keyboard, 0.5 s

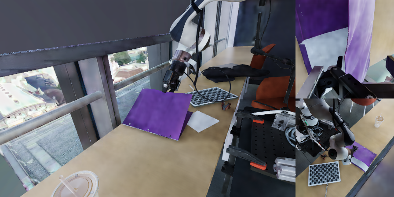R 70 287 662, -46 78 -43, -42 -61 -67, 70. Camera 414, -4 42 91, 100 9 0

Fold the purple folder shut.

> d14 f62 w23 x1
